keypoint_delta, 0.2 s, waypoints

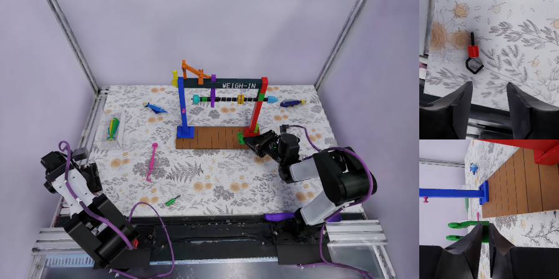R 170 792 551, -53 25 81, 35 94 -7, 10. L -401 829 347, -10 90 43, 95 -4 31, 42. Camera 899, 2 82 57, 100 -2 0

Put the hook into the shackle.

R500500500503509499497491501 L489499499497503496489499491
